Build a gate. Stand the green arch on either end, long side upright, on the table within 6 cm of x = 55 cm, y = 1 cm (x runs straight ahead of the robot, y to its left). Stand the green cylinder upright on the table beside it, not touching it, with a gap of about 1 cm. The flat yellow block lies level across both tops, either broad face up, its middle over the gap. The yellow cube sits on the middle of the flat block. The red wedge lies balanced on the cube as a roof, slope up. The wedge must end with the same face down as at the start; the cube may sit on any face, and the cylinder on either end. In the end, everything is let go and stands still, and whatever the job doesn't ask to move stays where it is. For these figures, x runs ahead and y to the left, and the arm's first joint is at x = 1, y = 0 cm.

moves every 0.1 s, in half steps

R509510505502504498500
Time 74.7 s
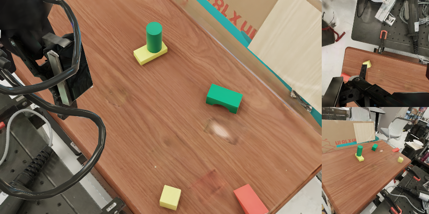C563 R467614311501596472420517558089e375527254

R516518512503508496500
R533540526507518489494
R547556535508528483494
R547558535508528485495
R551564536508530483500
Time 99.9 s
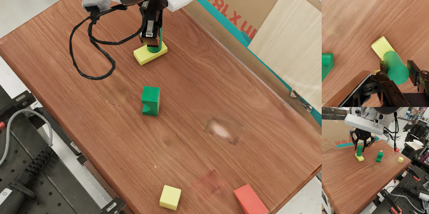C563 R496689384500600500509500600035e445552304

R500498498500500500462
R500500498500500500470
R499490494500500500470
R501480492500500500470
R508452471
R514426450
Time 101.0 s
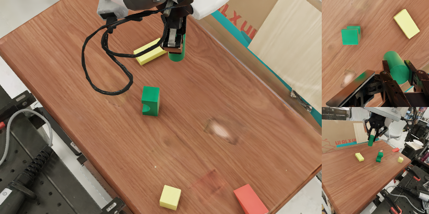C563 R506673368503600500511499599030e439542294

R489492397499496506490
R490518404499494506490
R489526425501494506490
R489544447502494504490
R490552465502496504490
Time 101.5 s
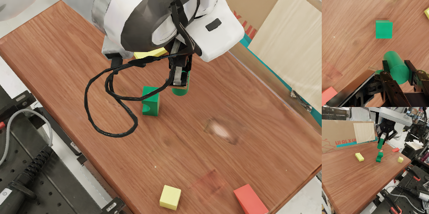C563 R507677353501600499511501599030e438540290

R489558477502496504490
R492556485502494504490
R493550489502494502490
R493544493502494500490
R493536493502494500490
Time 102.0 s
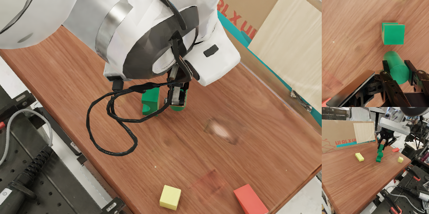C563 R507686351500600500511500599030e442543291

R491528495
R491520495
R490518497
R488518498
R486518498
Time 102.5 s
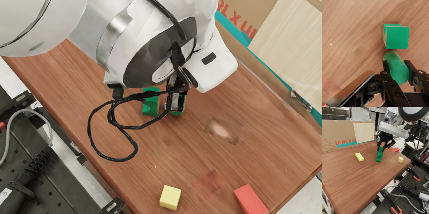C563 R506689351500600500510500599030e444544291

R486516498
R488514498
R490510497
R492506497
R492504497
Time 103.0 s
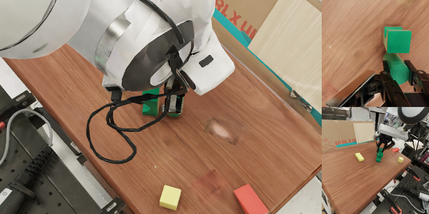C563 R505691351500600500510500600030e444545292

R492502497
R492502497
R494500497
R498498498
R500498498
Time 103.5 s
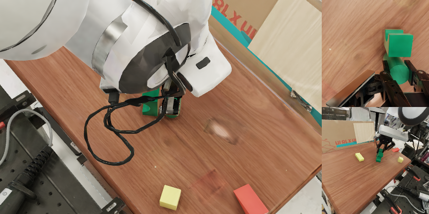C563 R505692351500600500509500600030e444545292

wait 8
R500500498
R498504498
R498506498498500500528
R498506500498500500528
R498494500500500500528
R498484502500500500522
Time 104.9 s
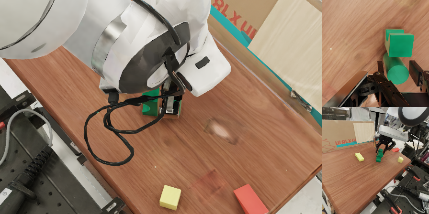C563 R505692350500600500509500600050e444545292

R498456502500496502513
R496432502500490502505
R484424518499476504500
R474424533499464506500
R464448555499456506500
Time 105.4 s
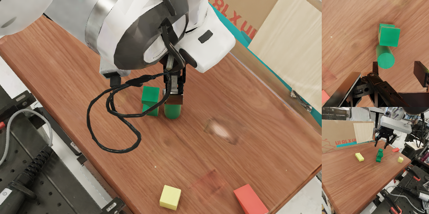C563 R505681355503600500499500600059e439541291

R458472572499454508500
R466492565499462508500
R471508572499460508500
R476520580499456508500
R484524568497462508500
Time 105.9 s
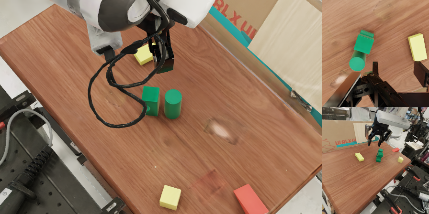C563 R497678367503600501475500597059e437540294

R487544570497462508500
R492554565497462506500
R493560561499464506500
R500550548499474508500
R503546542501478506500
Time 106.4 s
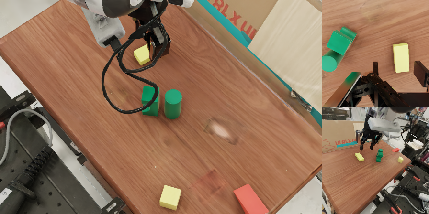C563 R493684375502600499457502590059e441545299

R507542537501480506500
R506540535501480506500
R506538535501482506500
R506534533500484504500
R507534527500488504500
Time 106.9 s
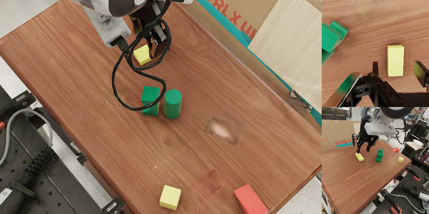C563 R493689379502600499450502587059e444549301

R509534523500490504500
R510534519502492504500
R512530517502494504500
R514526516502494504500
R514524516502494502500
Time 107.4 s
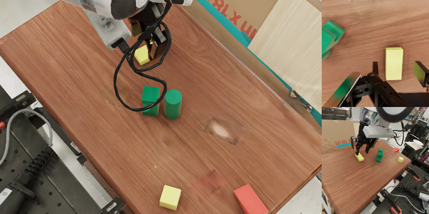C563 R492691380501600499449502586059e445551302

R514522516502494502500
R512520517502494502500
R512518515
R512516515
R512516515
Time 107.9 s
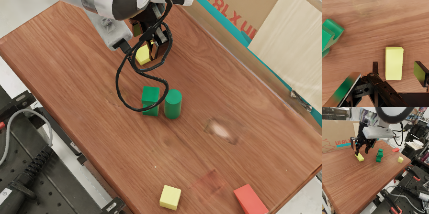C563 R493692380501600499448502585059e446551303

R512516513
R507512511
R503508508
R500502504
hold
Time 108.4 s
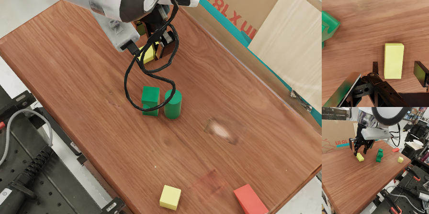C563 R494695382500600500446500584059e448554304

R498494498
R496494499
R496494497
R496494497
R496494497
R498494496
R498494496
R498494496
R498504496
R496514497
R496520497
R496526497
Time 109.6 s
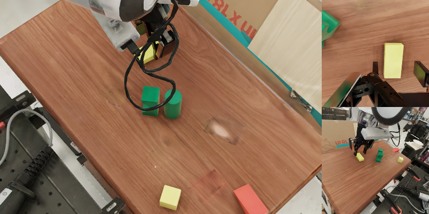C563 R494695382500600500446500584059e448554304

R498530498
R500534500
R500536502
R500534502
R502528502
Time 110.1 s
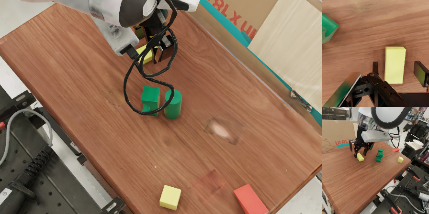C563 R493697381500600500446500584059e448555305

R502522504
R504518503
R504516503
R504516503
R504516503
R504512503
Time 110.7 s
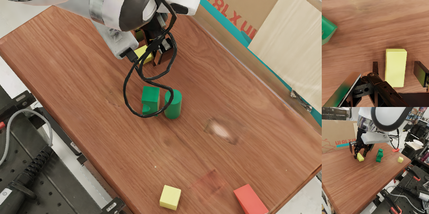C563 R493699381500600500446500584059e449556305

R504508503
R505502505
R504498503
R502498502
hold
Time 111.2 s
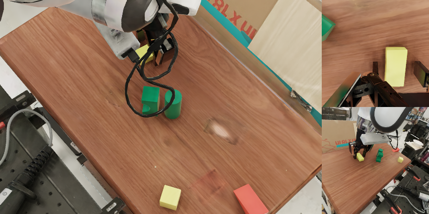C563 R494700382500600500446500584059e449557306

hold
hold
hold
R500500498498500502460
R500500498498500502460
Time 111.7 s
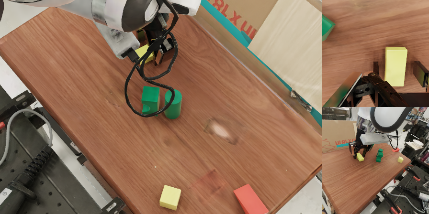C563 R494700382500600500446500584053e449557306

R500500498498500502460
R498500498498500502460
R498500498498500502462
R498500498500500500471
R498490496500502500472
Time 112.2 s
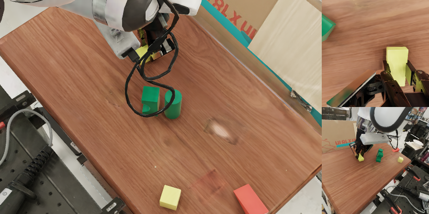C563 R494700382500600500447500585029e449557305

R499482494500504500472
R502460480500516500472
R504440465500526500490
R506420447500538500490
R505408429500546500490
R500406415500550500490
